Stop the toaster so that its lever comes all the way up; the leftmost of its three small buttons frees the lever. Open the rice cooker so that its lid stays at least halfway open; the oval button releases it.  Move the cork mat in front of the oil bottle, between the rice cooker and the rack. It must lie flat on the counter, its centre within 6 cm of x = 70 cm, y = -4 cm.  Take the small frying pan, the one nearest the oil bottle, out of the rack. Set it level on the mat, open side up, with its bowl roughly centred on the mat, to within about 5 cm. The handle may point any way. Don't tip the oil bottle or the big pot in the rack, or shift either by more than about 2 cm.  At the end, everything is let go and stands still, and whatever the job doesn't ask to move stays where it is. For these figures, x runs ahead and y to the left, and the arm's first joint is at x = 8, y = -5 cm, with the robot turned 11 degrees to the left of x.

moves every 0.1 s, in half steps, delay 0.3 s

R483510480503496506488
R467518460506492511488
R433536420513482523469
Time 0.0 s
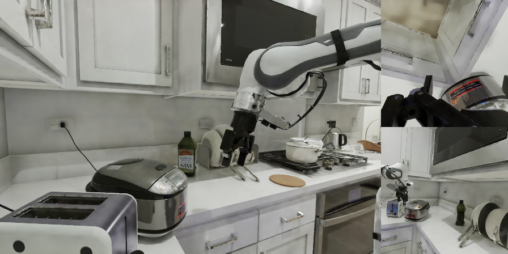C505 R532550387478597496433482428088e640485313

R413548388518476532478
R404556367521472540460
R405560361522470542468
R409560363524470543460
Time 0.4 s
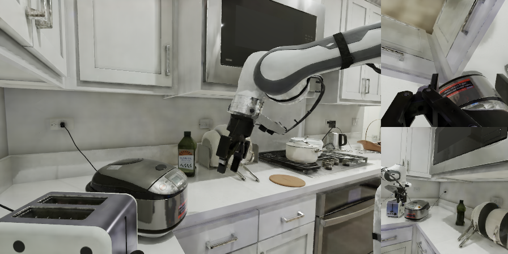C505 R522554379471596498439480423063e642486313

R410560369524470541469
R409566373522472542468
R405572377521472540479
R407578387519472534489
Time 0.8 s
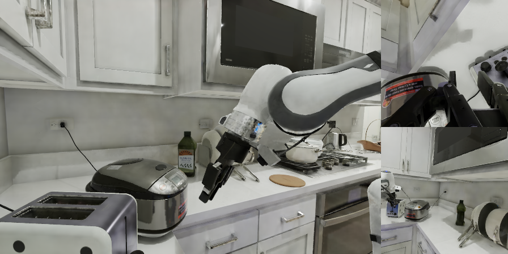C505 R506563357451587503457479413021e646486316

R408584395518474530500
R421574420515480520500
R436564444512486513500
R454540476507492507500
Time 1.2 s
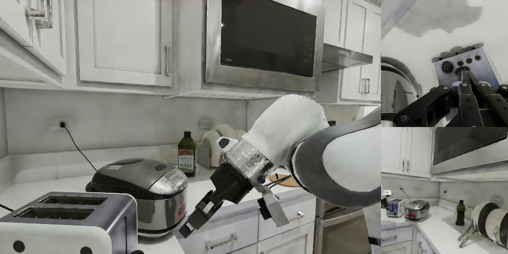C505 R493572338433574503474480405000e637481326

R465516492505496505500e428492523
R474498501504496503500
R482490500
R486488502
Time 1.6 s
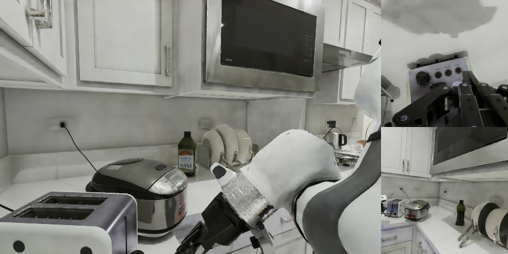C505 R488581331429571502480483404000e620476334

R488488502
R492492501
R494496501
hold
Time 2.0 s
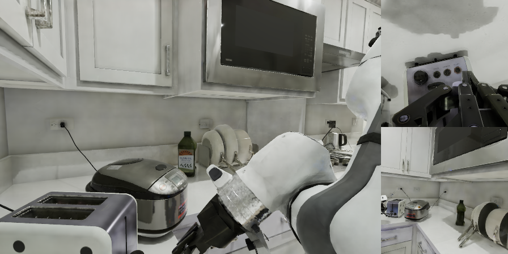C505 R486580331429570502481484403000e617476335

hold
hold
hold
hold
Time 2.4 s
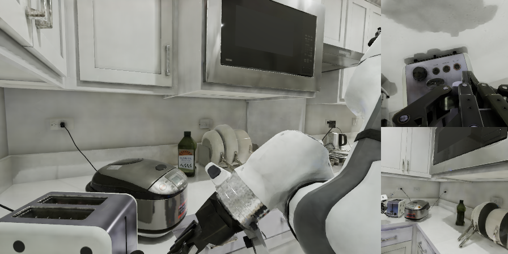C505 R485580331428570502482484403000e617476335

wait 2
R488516502
R474532503
R458552503
R448566503
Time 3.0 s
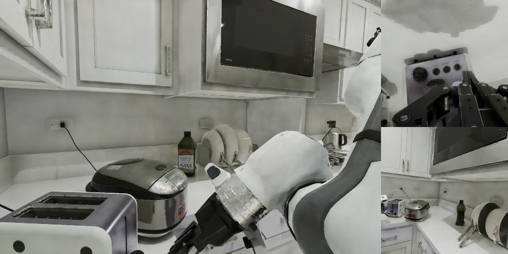C505 R485580331428570503481484403000e614476336

R442572502
R439572500
R445552495
R453534492
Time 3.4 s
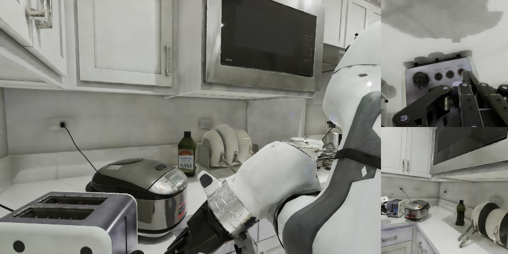C505 R480587333428570503482486403000e604476337

R460516489
R468504488
R474500489
R479500491
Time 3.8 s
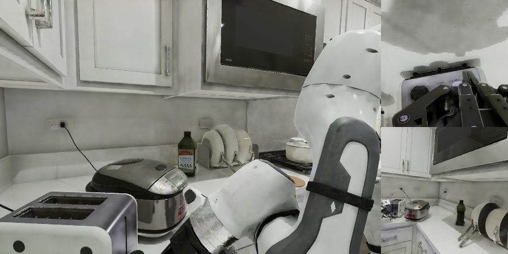C505 R472594333429570504481486403000e591478335

R481502492
R483504492
R483504492494500499500
R483504492494500499500
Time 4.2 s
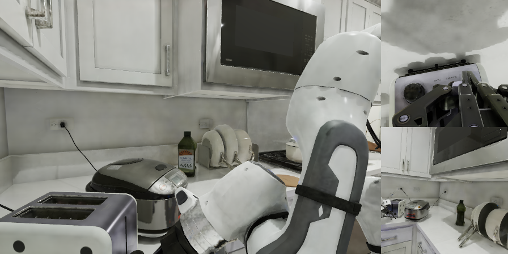C505 R469593333428569504481486403000e588479334

R485504494
R485502494
R485500494
R485500494
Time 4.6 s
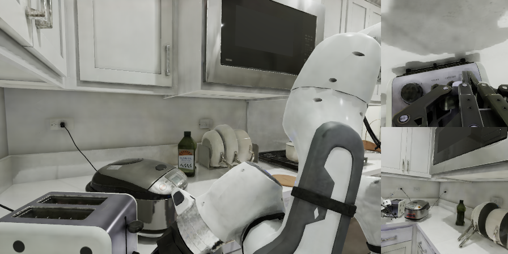C505 R468594333428569504481486403000e587480334

R485500494
R485500494
R485500494
R485500494
R507488493
R528474494
R564442500496500497500
R601410503
R602376521500496488500
R590354541502492484500
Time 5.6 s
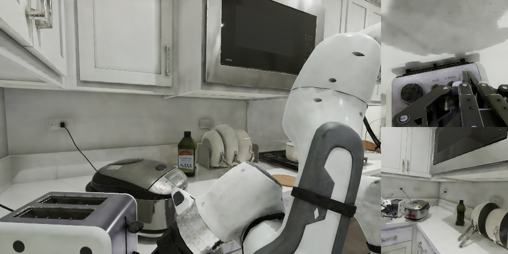C505 R468592334428569505480486403000e592479334

R562338575507492479500e728516390
R544328607515494476500e691530368
R533328633518498471500e638536369
R529334643522500471500e584532388
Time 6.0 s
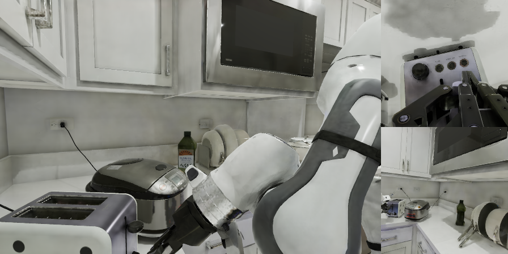C505 R476577335430572502480484403000e610477332

R524364650520504469500
R517400649516508470500
R506440657510510470500
R498464668506514471500
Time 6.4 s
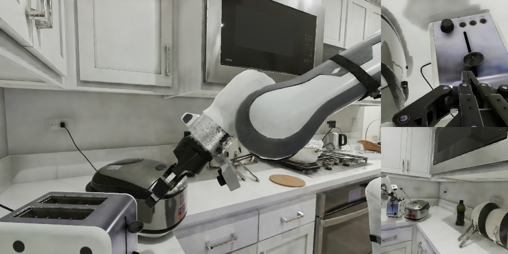C505 R478551354438578506480492402000e626479321

R491490677500516472500
R483506680498516472500
R482516670497516474500
R482518658497516476500
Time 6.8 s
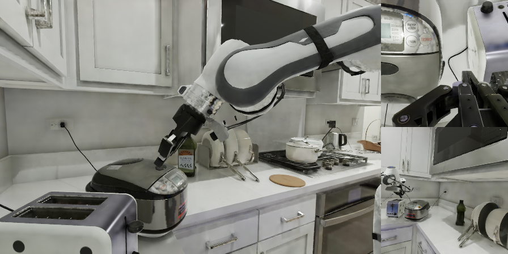C505 R478541376447584512474498403000e621478321

R488514623497514480500
R494510592498512482500
R501504552498510486500
R508502527498508488500
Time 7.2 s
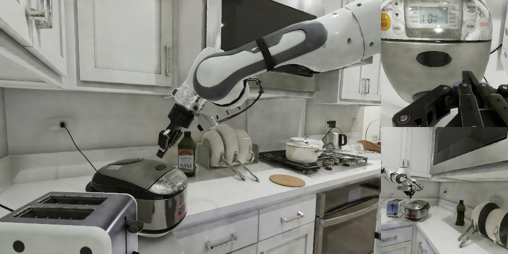C505 R475542400455588514469499405000e609476331

R514500514501508490500
R519500510501508490500
R521502509503508490500
R521504509503508490500
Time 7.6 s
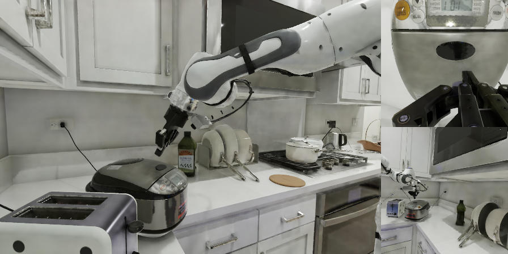C505 R472543405456589513468498405000e604476337

R517504508501508492500
R511502505501506496500
R506500501
hold
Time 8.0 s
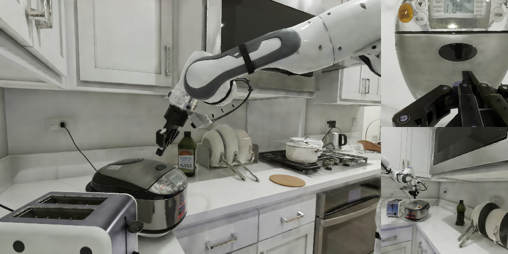C505 R474543406460590514465499406000e604476337

hold
hold
hold
hold
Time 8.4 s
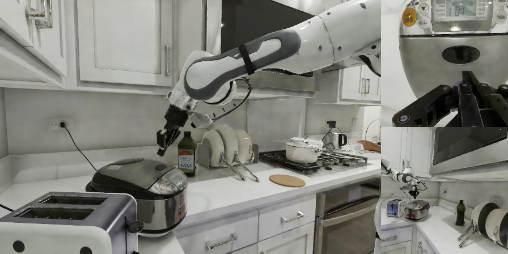C505 R474543406461591515464500407000e604476337

hold
hold
hold
hold
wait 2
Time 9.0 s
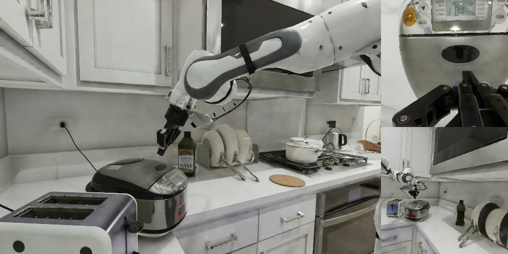C505 R475543406461591515464500407000e604476337

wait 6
R495518505
R489538509
R485552512
R478560515
R477556513
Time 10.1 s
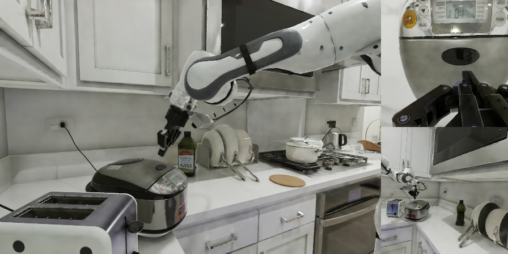C505 R475544406461591515464500407000e604476337

R479546511
R481538509
R483530508
R485532506
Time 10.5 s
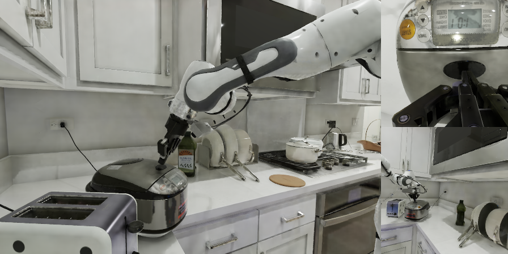C505 R475552407462591515464500407000e603476338

R487540506
R487540506
R487538506
R485536506
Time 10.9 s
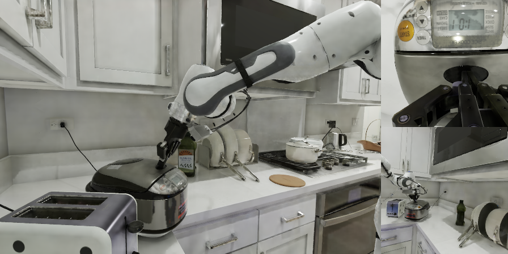C505 R475553407461591515464500407000e603476339

R485536506
R485536506
R485536506
R485536506
R485536506
R494510503
R502484500
R543456486
R583434471
R631442469
